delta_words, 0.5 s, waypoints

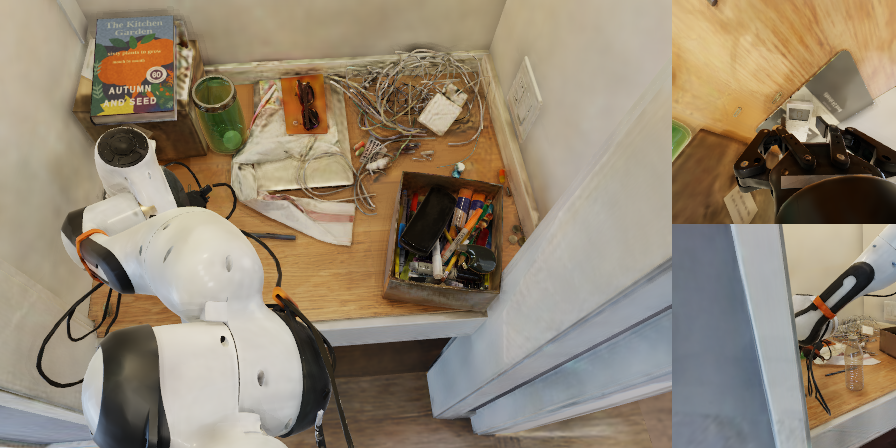R -402 908 484, -28 94 17, -66 -6 -75, 58. Camera 943, 0 89 46, 100 0 0

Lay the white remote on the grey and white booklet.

R left 14 down 6 away 19 tipnear 5 cw 1 tipleft 5 close 1
